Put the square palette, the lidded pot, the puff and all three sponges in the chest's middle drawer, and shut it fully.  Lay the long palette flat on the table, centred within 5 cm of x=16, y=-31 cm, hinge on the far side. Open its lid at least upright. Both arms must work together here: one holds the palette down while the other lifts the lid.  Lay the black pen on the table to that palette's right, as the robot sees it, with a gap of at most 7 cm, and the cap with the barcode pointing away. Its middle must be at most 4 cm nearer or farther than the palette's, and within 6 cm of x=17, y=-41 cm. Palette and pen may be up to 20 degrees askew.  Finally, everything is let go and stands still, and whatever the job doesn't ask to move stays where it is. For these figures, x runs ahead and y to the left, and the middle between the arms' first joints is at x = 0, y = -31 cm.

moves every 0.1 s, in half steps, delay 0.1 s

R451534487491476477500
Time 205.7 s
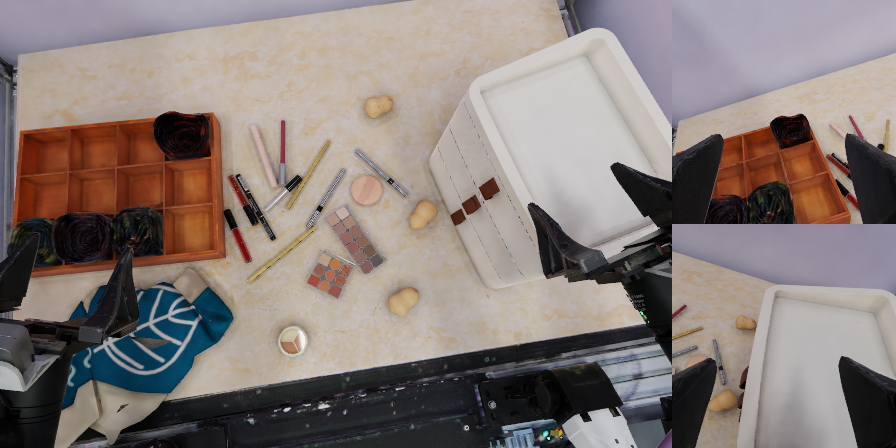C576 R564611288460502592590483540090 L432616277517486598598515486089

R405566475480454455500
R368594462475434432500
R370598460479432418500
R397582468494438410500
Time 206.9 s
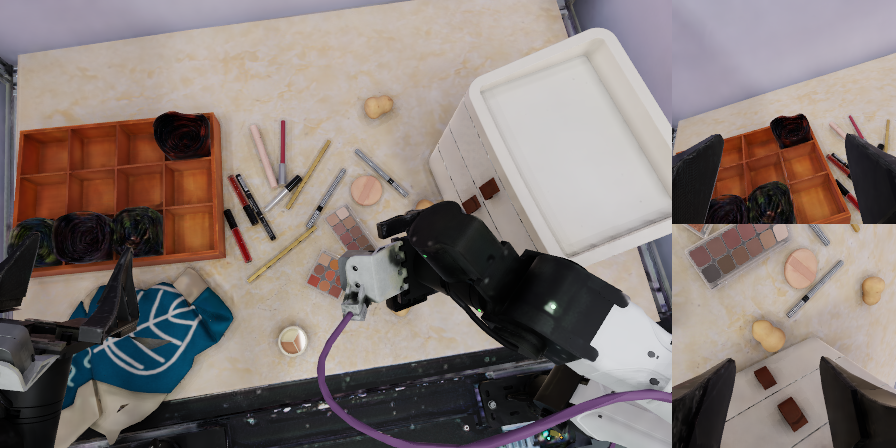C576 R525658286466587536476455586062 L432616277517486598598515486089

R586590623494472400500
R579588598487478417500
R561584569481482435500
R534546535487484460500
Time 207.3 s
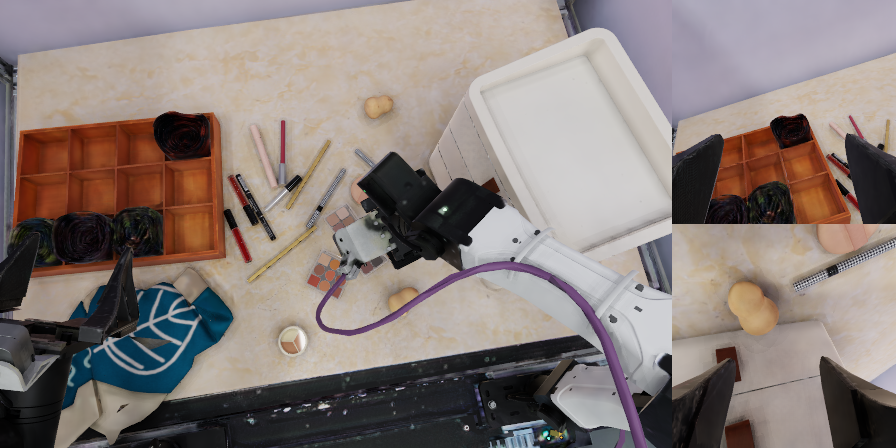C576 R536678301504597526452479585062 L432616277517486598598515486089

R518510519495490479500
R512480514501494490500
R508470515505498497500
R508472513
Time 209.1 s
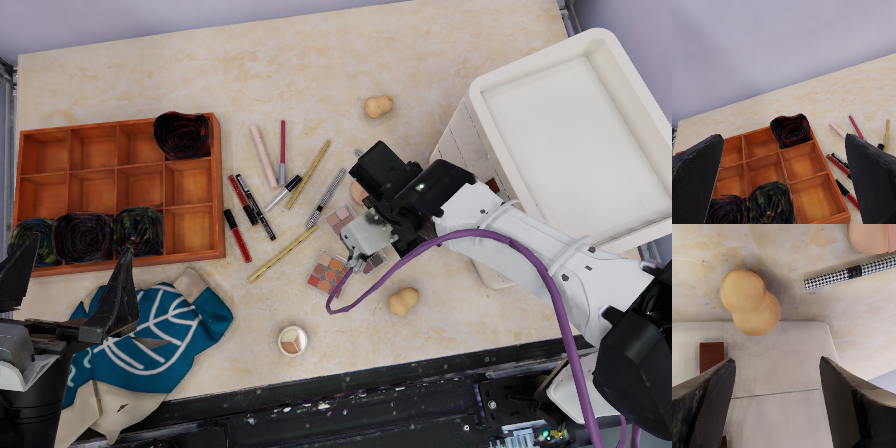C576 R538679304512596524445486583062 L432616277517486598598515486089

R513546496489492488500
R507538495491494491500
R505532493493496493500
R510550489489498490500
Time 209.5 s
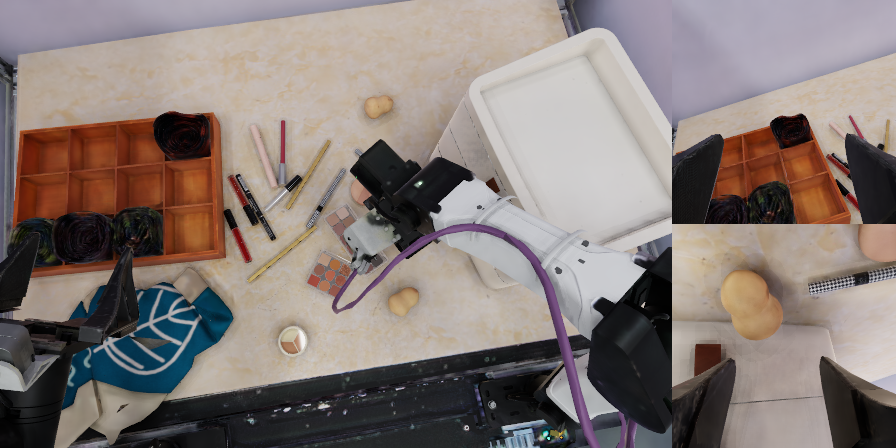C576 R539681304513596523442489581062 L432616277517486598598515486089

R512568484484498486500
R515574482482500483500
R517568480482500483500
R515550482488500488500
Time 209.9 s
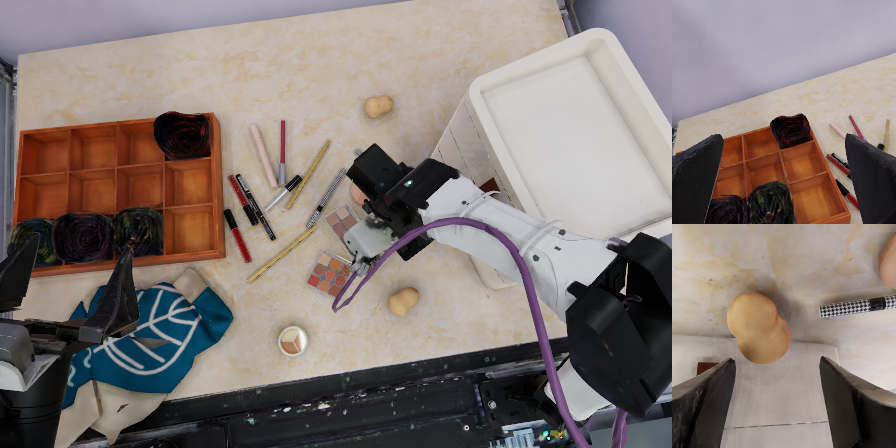C576 R540688303518597517442497581062 L432616277517486598598515486089

R514538486491500491500
R512530489493500493500
R512528488493500493500
R512526488493500493500
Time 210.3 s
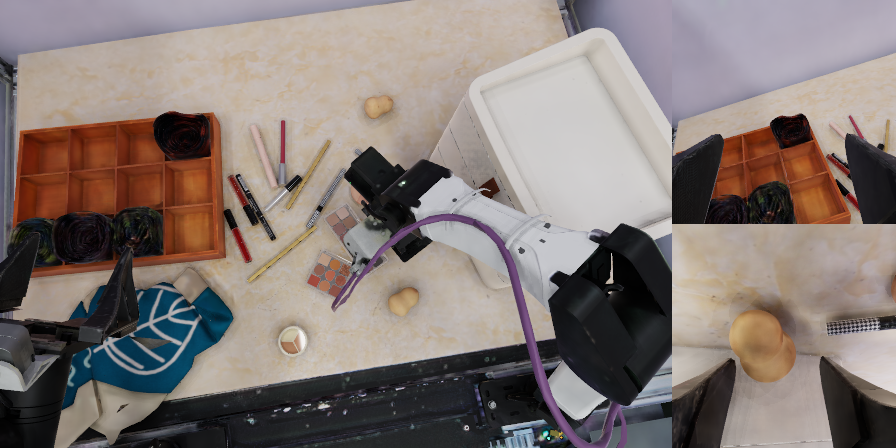C576 R540689303519597517442498581062 L432616277517486598598515486089

R510524487493500495500
R510524487493500495500
R510524487493500495500
R510522487493500495500
R507516491495500495500
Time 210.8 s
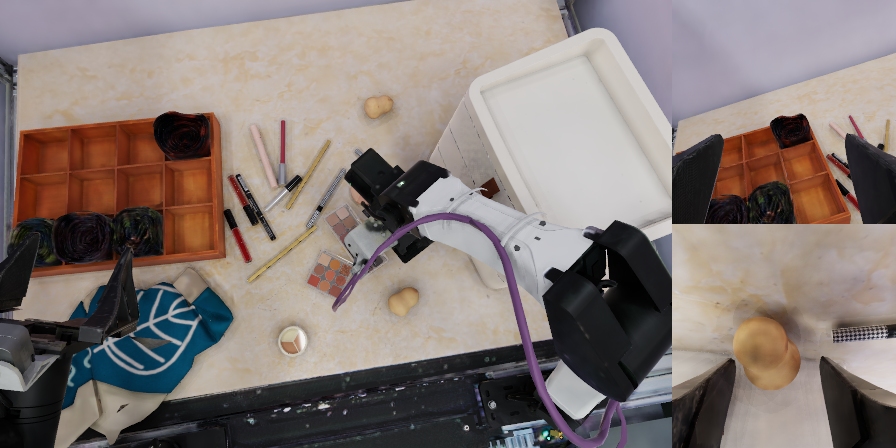C576 R541692302521597514442501581062 L432616277517486598598515486089

R503506496
hold
hold
hold
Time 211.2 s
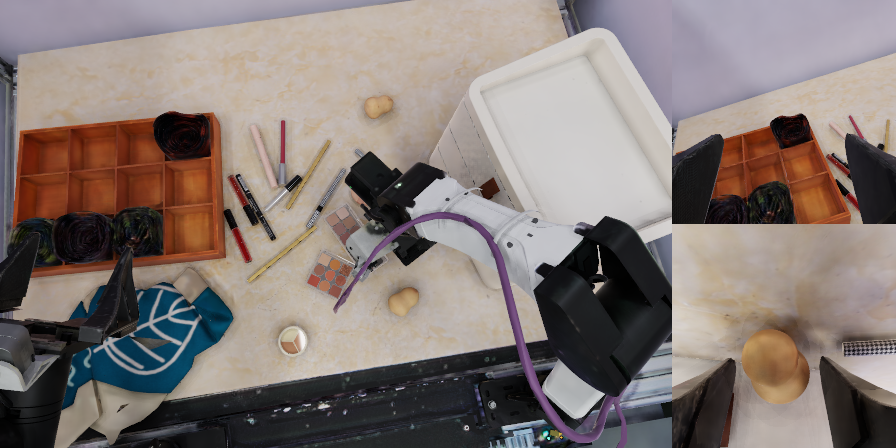C576 R541693301522597513442502581062 L432616277517486598598515486089

R500498500500500500460
R500498500500500500460
R500498500500500500461
R500498500500500500483
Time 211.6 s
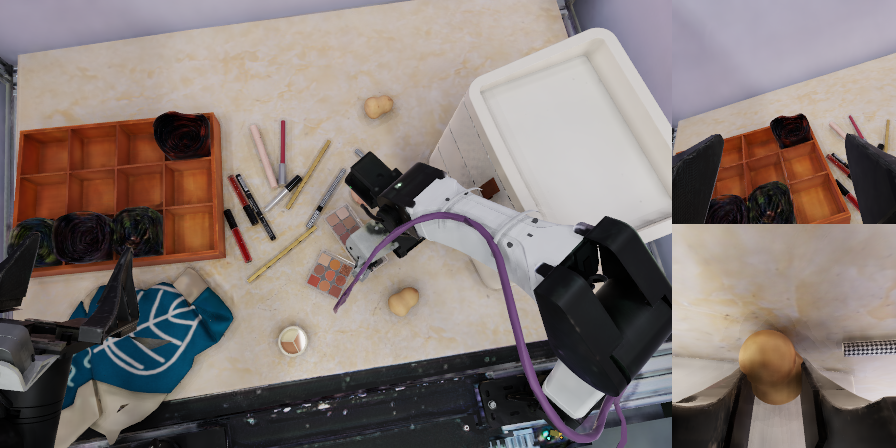C576 R541693301522597513442502581029 L432616277517486598598515486089

R500498500500500500483
R500498500500500500483
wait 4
R494476501505498505490
R489452505512498512490
R464422495520490519490
R440394484527482526490
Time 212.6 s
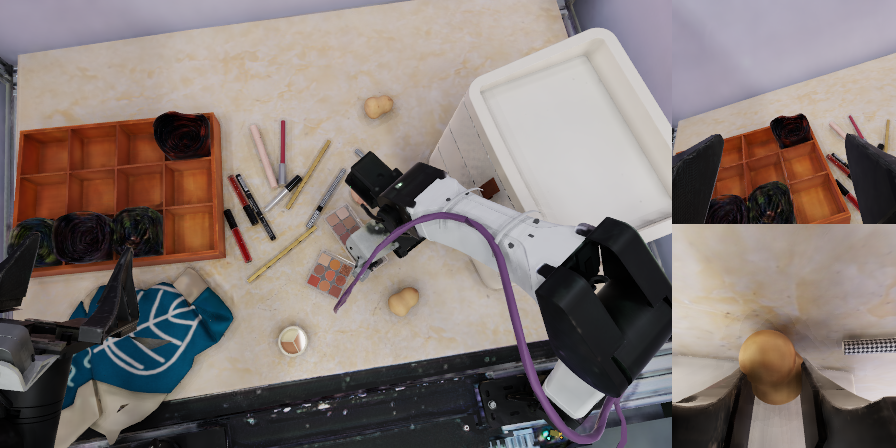C576 R541690302520597515442500581029 L432616277517486598598515486089

R416412434521464523490
R403448386514448516490
R404486349505440507490
R406500346501440504490
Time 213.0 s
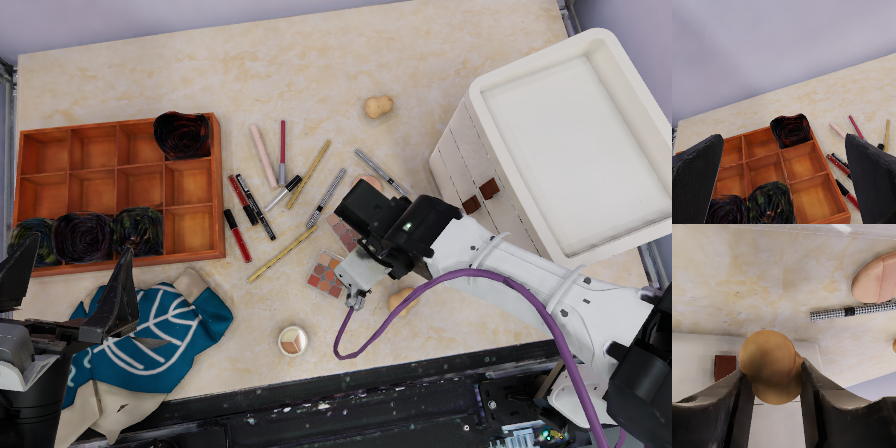C576 R529680287508597525425490566029 L432616277517486598598515486089

R407496354503442506490
R407490356505444511490
R419502368501450506490
R430516379500458502490
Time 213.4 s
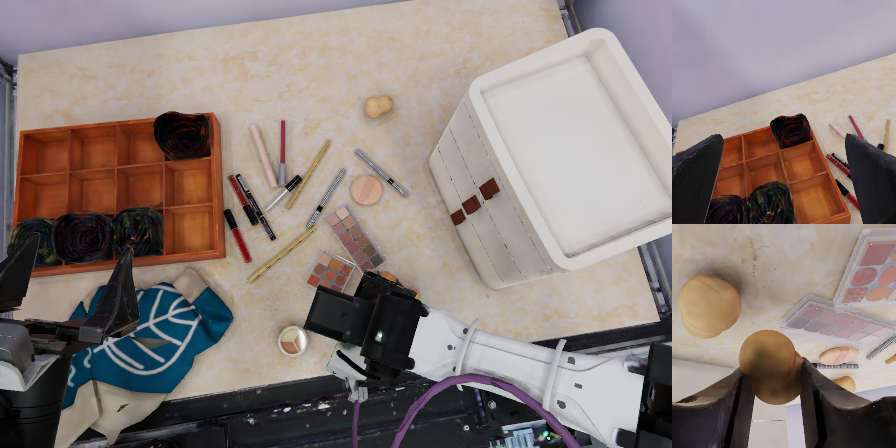C576 R516681263501597525407492536029 L432616277517486598598515486089

R462536424499476492490
R487558460498490484490
R502556488498500484490
R501540496499504490490
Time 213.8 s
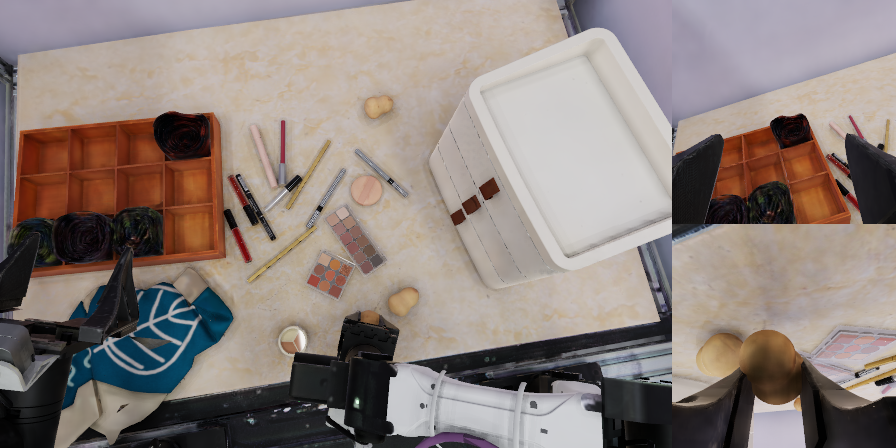C576 R513689253507597524403501524029 L432616277517486598598515486089

R494520497
R492512499
R490506499
R490506499
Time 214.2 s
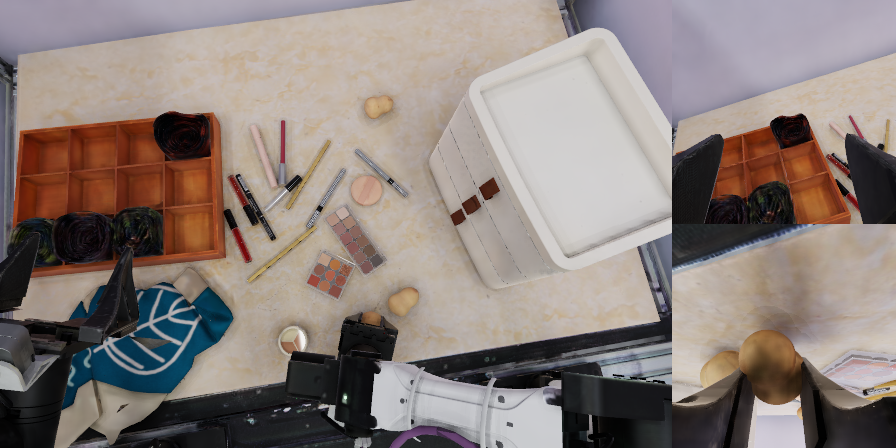C576 R513691253509597523403503525029 L432616277517486598598515486089

R492506499502502502537
R494504499502502502537
R494504499502502502531
R492502499
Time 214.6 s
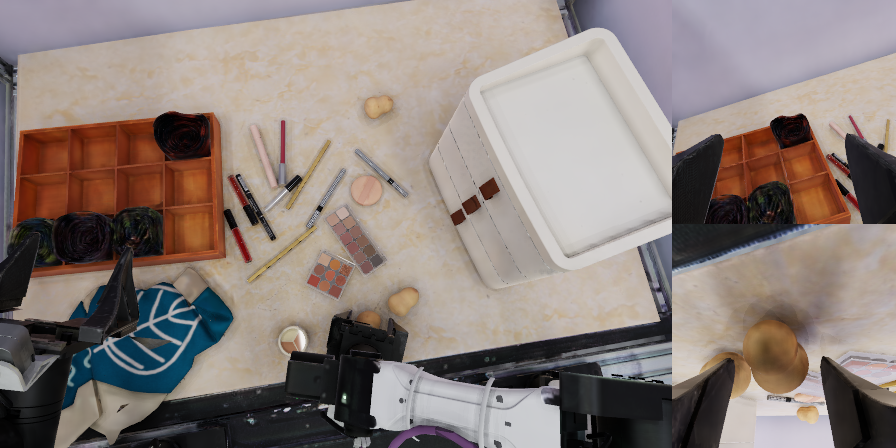C576 R513691253509597523403503525065 L432616277517486598598515486089

R492502499
R494502499
R494500499
R496500499
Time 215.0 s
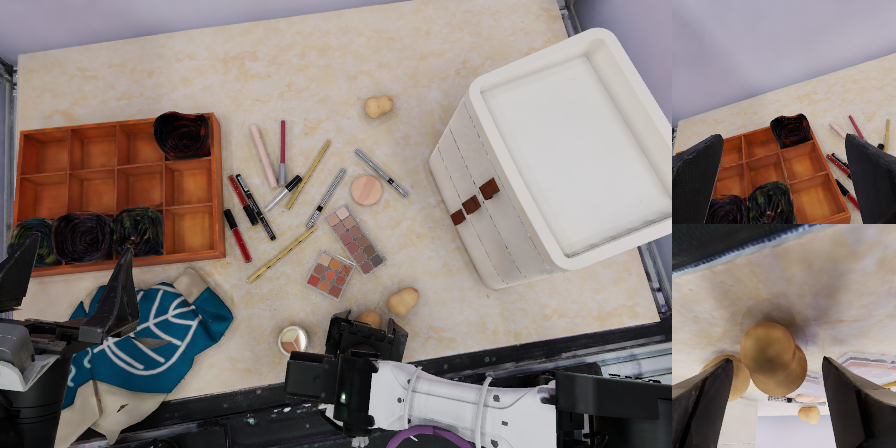C576 R513691254509597524403502526065 L432616277517486598598515486089

hold
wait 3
R498468500500500512500
R498438500503500525500
R510406517504516529500
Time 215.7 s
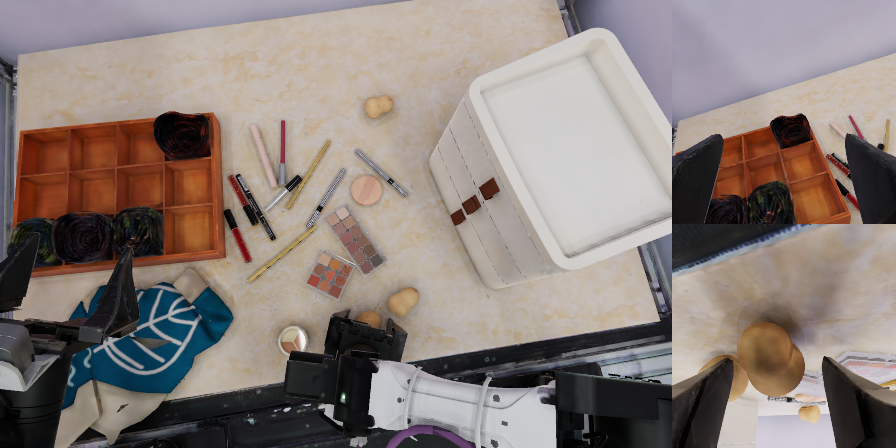C576 R512690254507597524404500526065 L432616277517486598598515486089

R523384536504530531500
R547388567500558516489
R568400594496578501489
R576404607493592495488
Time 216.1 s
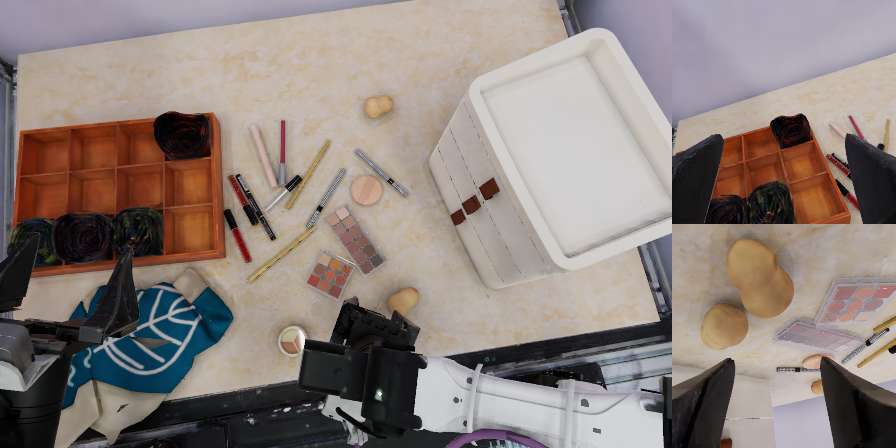C576 R515674262499597526412487546055 L432616277517486598598515486089

R585410603489596490495
R594420592484596484500
R597422586480596483500
R591438571478588481500
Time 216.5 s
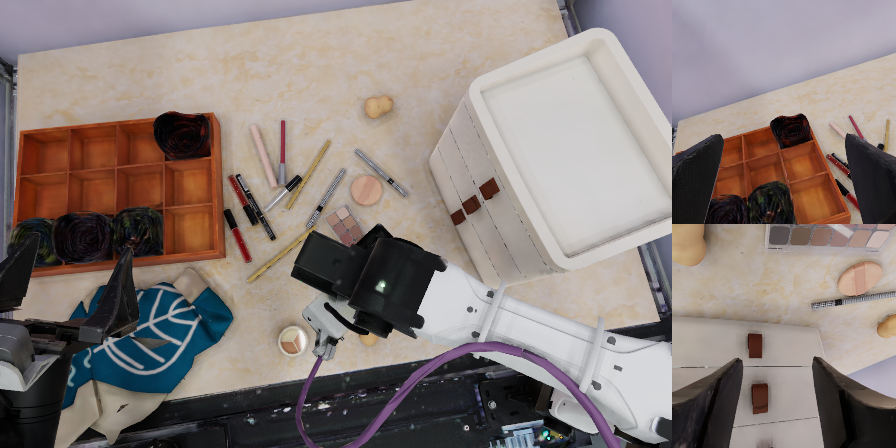C576 R524660283512597522444489582051 L432616277517486598598515486089

R585452556476580481500
R564476519478554483500
R544488492482530487500
R526490473485514492500
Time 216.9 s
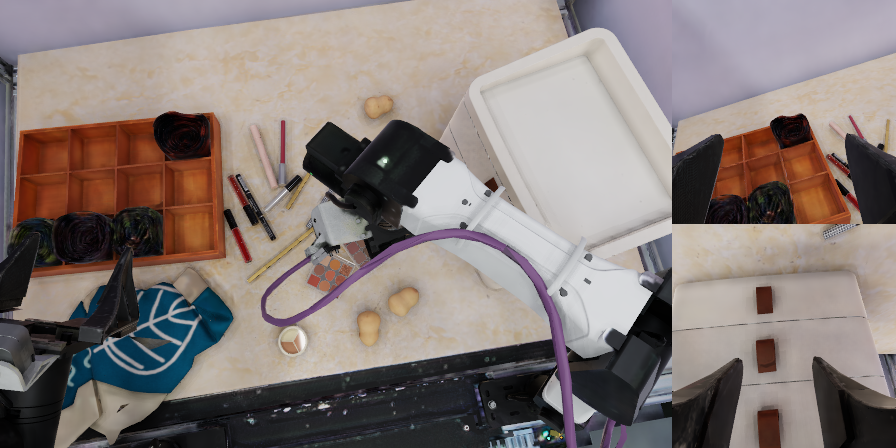C576 R534656293525596510474497596051 L432616277517486598598515486089

R513488476490506499500
R506488483494504501500
R504490488494502501500
R501490492
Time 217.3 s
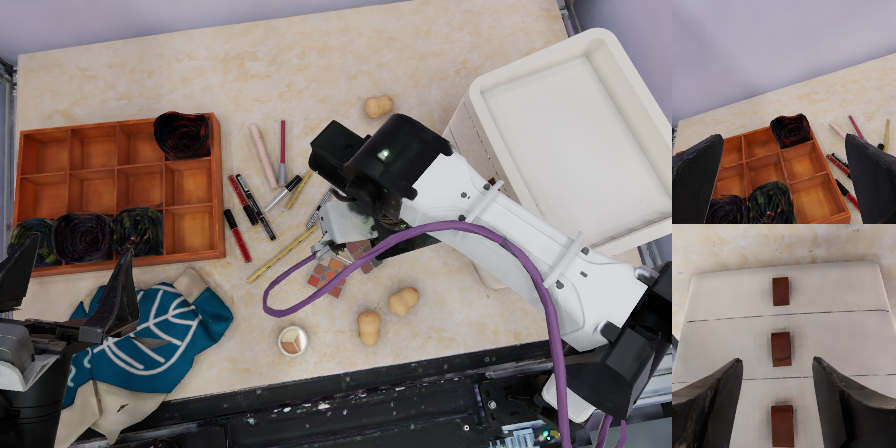C576 R535655291527596506476501597051 L432616277517486598598515486089

R501492496
R500496498
hold
hold
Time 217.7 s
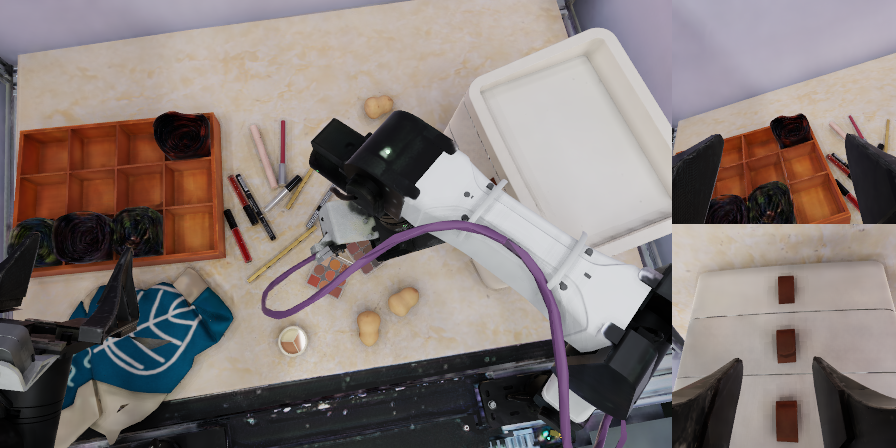C576 R535654290526596504476502597051 L432616277517486598598515486089

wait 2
R521524509506492487500
R544548518510486471500
R561568525514482459500
R568568534518478456500
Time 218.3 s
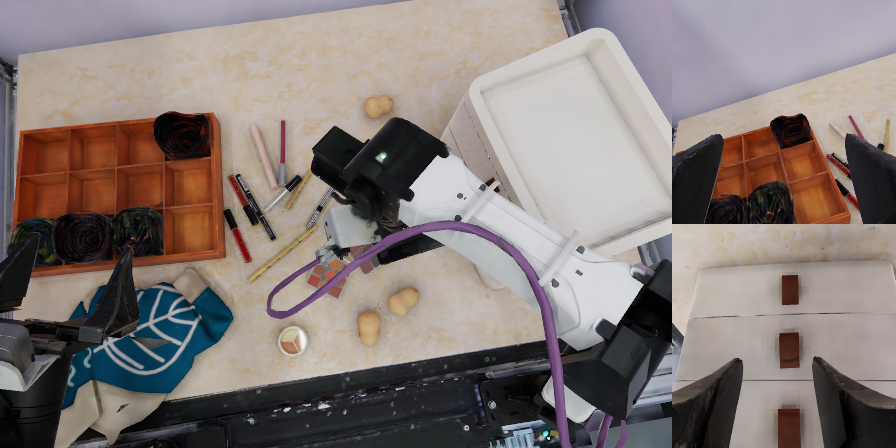C576 R540660289536593504474506596051 L432616277517486598598515486089

R557548540519482468500
R549534541517486480500
R541518540514490490500
R540510534511494493500
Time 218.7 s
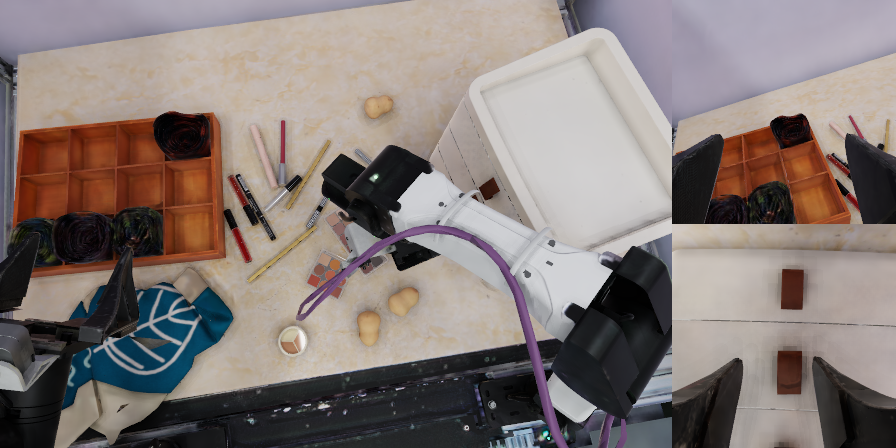C576 R547667293546588511469505595051 L432616277517486598598515486089

R529500524508494497500
R520494517508494497500
R514490512506494499500
R515490508506496497500
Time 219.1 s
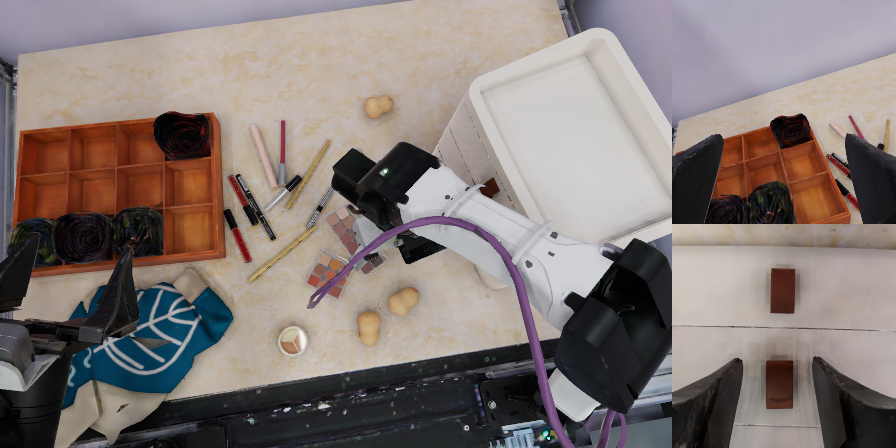C576 R549669295547588512468504595051 L432616277517486598598515486089

R515490506506496497500
R515490506506496497500
R513490506506496497500
R509492507
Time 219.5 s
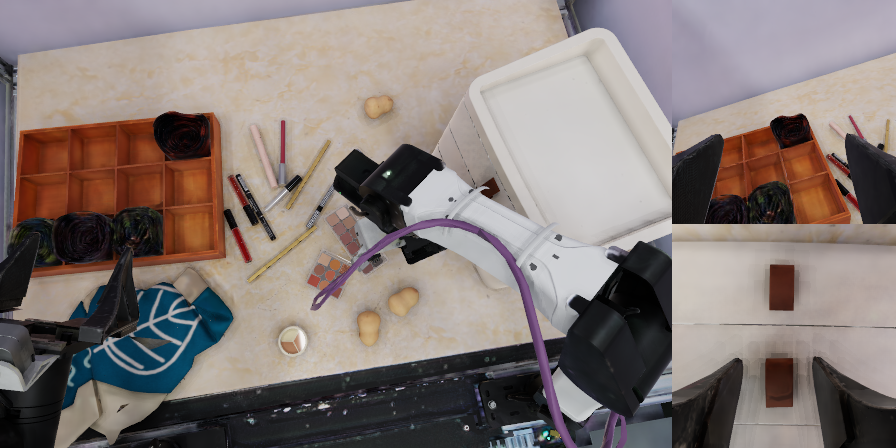C576 R550668295547587514467502594051 L432616277517486598598515486089

R505498505
hold
hold
hold
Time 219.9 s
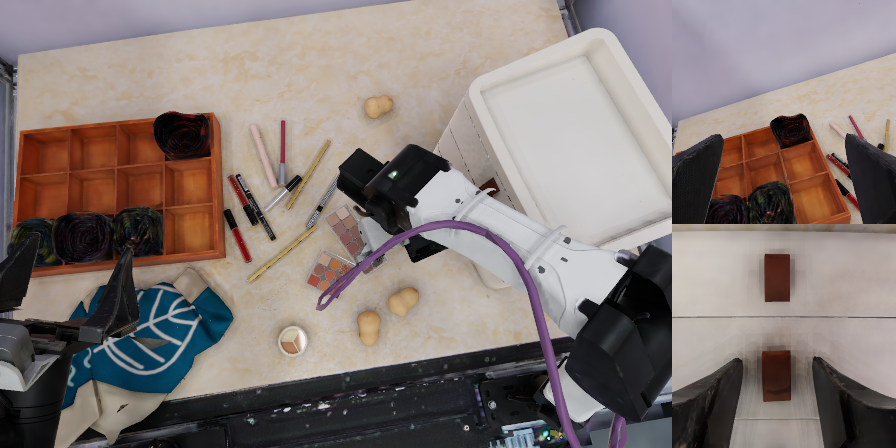C576 R551667296548586516466501594051 L432616277517486598598515486089

R498502498498502502460
R498502498498502502460
R498502498498502500460
R498502500498500502480
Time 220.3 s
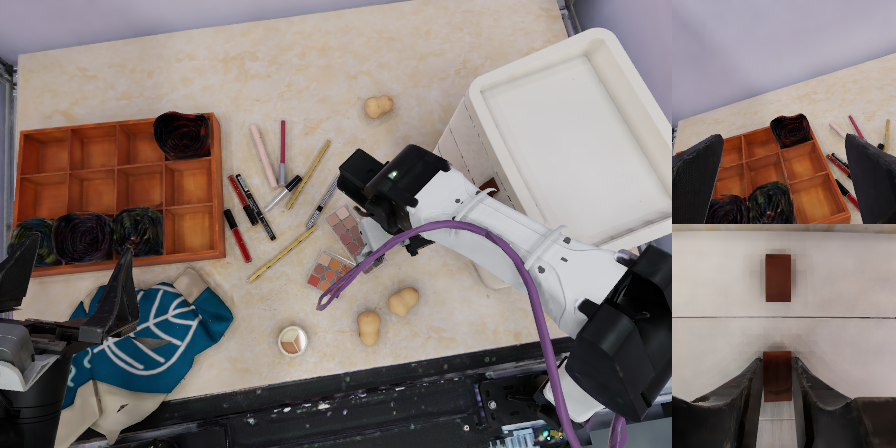C576 R551667296548586516466501594020 L432616277517486598598515486089

R498502500498502502480
R498502500498502502480
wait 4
R487500494
R475500490
R458500486
R444500480
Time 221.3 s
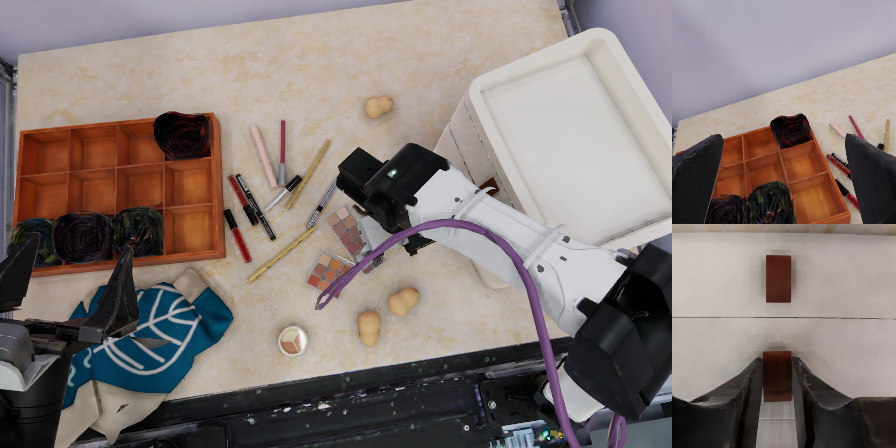C576 R550667296547587515467502594020 L432616277517486598598515486089

R431500472
R422500467
R422500465
R422500465
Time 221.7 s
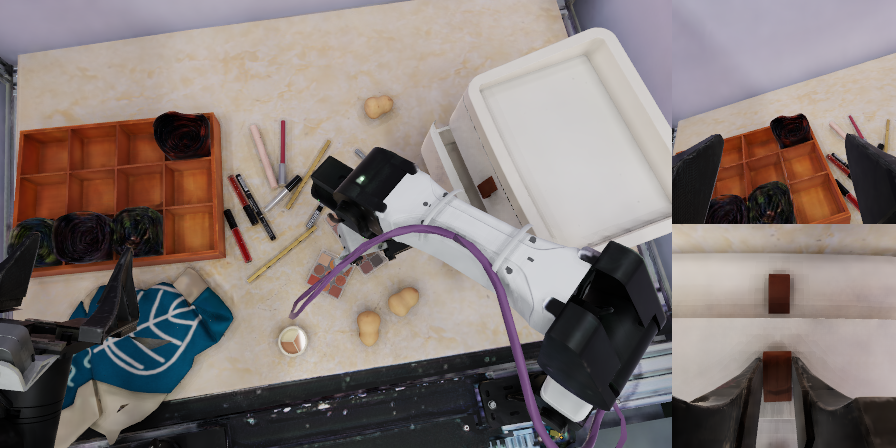C576 R540667293547587514468502595020 L432616277517486598598515486089

R430500468
R435500471
R443500472
R451502475
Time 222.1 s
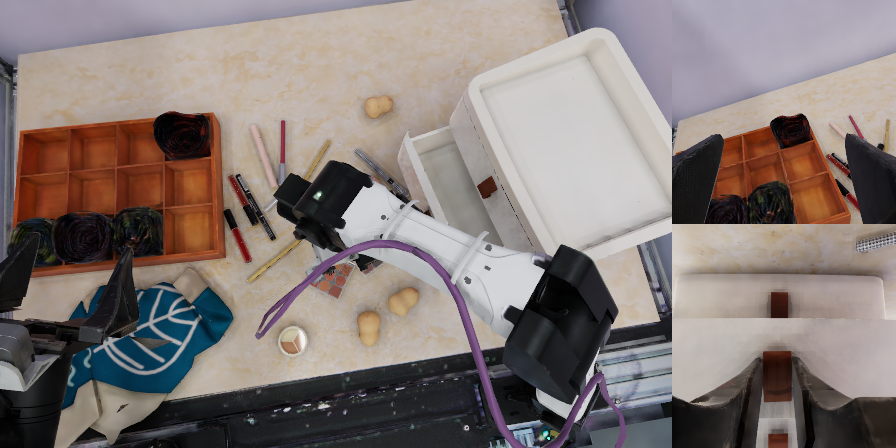C576 R531667290547587514468502595020 L432616277517486598598515486089

R465502479
R478502485
R486502488
R488502488
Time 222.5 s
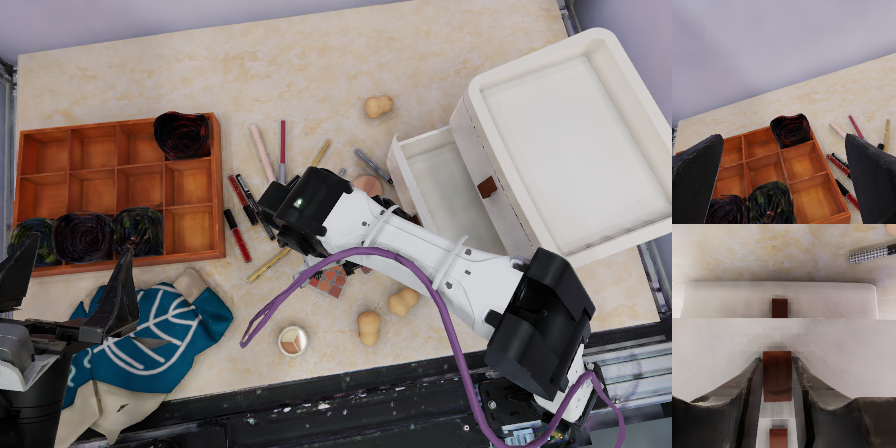C576 R528667289547587514468502595020 L432616277517486598598515486089

R488502488
R488502488
R489502488
R493502491
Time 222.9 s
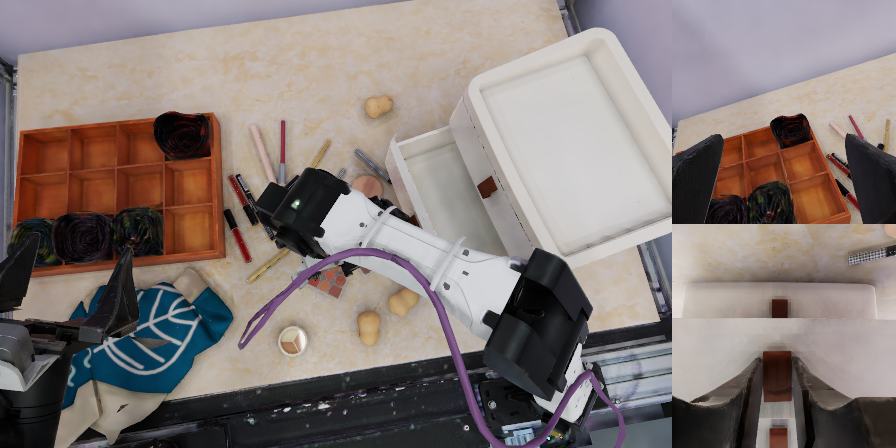C576 R527667288547587515467502595020 L432616277517486598598515486089

R497502494
R501502496
hold
R504502499
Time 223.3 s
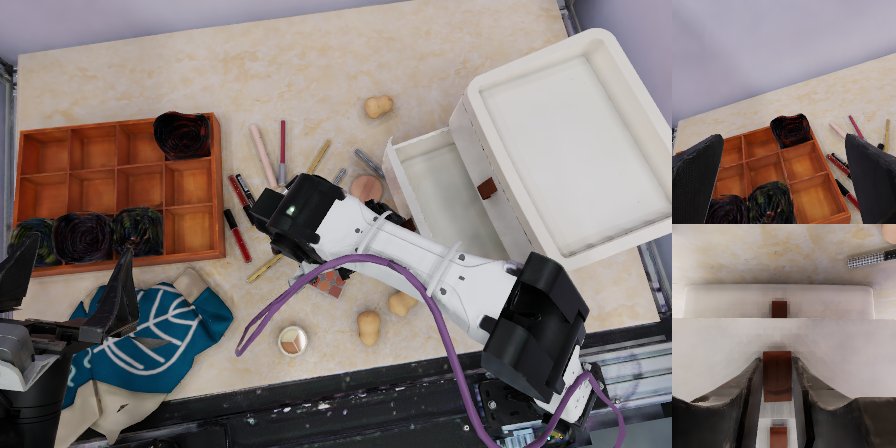C576 R526667287547587515467502594020 L432616277517486598598515486089

R504502499
R504502499
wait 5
R504502499500500498524
R504502499500500498524
R504502499500500498522
hold
R501500504
